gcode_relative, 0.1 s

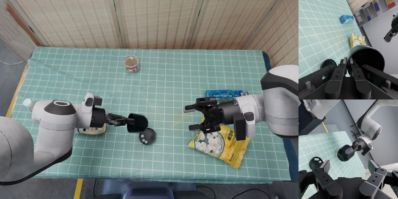R 359 -163 282, -4 95 -32, 49 30 82, 85. L 393 50 168, -1 -89 -45, -47 -39 79, 5. Camera 200 -30 858, 38 0 -92, -4 -100 -1

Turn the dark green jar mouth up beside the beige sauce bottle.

T1 G91 G1 X0.0 Y-5.6 Z4.1 A-2.7 B0.0 C0.1 S84.8
T2 G91 G1 X-0.4 Y11.7 Z-7.9 A5.9 B0.0 C0.0 S0.0
